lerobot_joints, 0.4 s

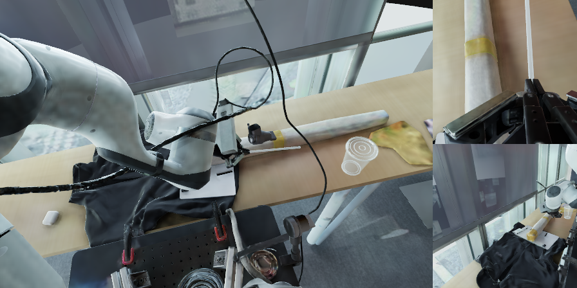R joints 34 46 -50 -129 -59 170 -22, 510 -244 151, 11 -68 -72, -96 12 -26, 5. Camera 44 -160 829, 61 0 -79, -16 -98 -12
{"j1.pos": 33.5, "j2.pos": 46.3, "j3.pos": -50.3, "j4.pos": -128.9, "j5.pos": -59.5, "j6.pos": 170.4, "j7.pos": -21.8, "grip.pos": 5}

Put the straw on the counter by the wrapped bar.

{"j1.pos": 28.1, "j2.pos": 59.4, "j3.pos": -48.6, "j4.pos": -121.1, "j5.pos": -70.2, "j6.pos": 181.5, "j7.pos": -31.9, "grip.pos": 0}
